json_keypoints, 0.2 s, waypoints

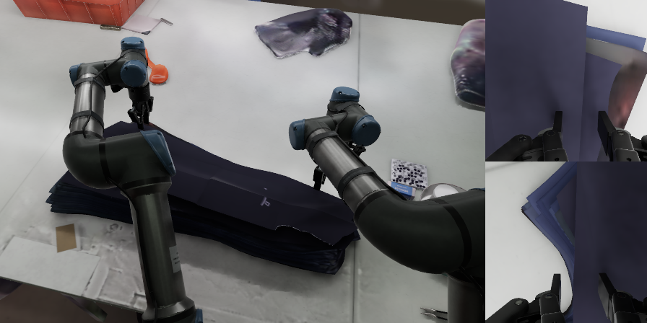R 625 -93 87, -34 3 -94, -89 30 34, 37. L 761 583 70, -23 2 -97, 97 -10 -23, 35. Camera -47 4 1007, 60 14 -79, 23 -97 0
{"right": {"points": [665.9, -97.0, 199.8, 650.3, -101.6, 77.5, 599.3, -84.7, 96.7]}, "left": {"points": [788.2, 580.9, 186.8, 787.6, 580.6, 63.6, 733.9, 586.0, 76.4]}}

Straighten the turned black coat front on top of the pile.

{"right": {"points": [663.2, -96.7, 196.4, 649.1, -101.4, 74.0, 598.2, -84.9, 92.3]}, "left": {"points": [787.5, 581.8, 186.4, 787.4, 581.8, 63.2, 733.5, 587.3, 75.8]}}
